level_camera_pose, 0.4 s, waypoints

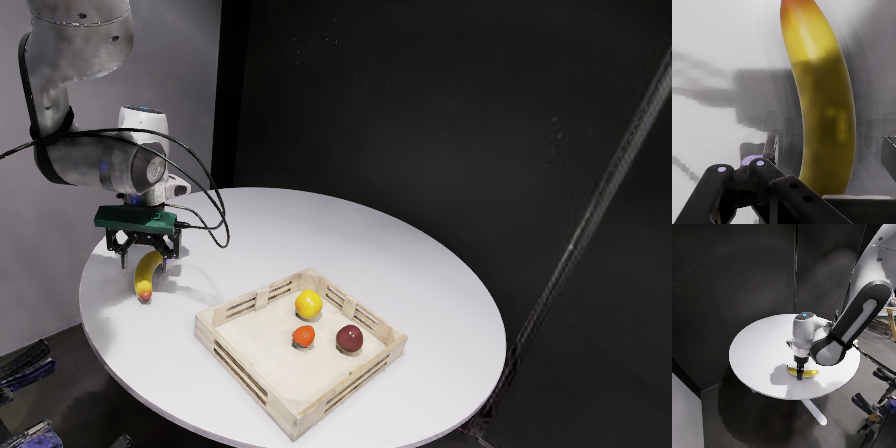R -310 558 758, 0 100 0, -99 0 -12, 74. Camera 578, 9 44 89, 98 -20 0
R423639440500600500401500488074

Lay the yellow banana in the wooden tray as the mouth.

R423640440500600500401500488034
